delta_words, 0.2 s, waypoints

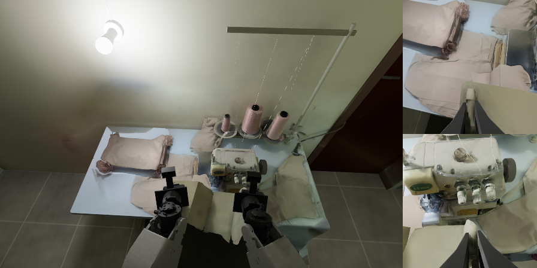R 162 699 259, 8 71 70, 99 1 -12, 9. L -103 699 276, -11 71 70, 99 0 15, 9. Base. Camera 982, 0 80 60, 100 0 0

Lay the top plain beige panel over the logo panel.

R right 0 close 9 L right 0 close 9 B505509500
